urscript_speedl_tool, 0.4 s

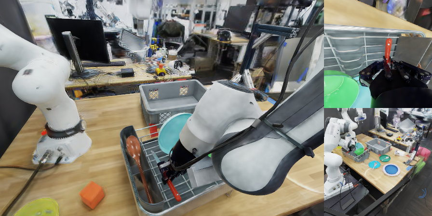R 26 454 282, -36 93 -2, -84 -34 -42, 14. Camera 545, 1 56 83, 100 -2 0

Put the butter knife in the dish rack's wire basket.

speedl(in_tool([0.000, 0.000, -0.001, 0.00, 0.01, 0.00]), a=5)
rq_move(178)
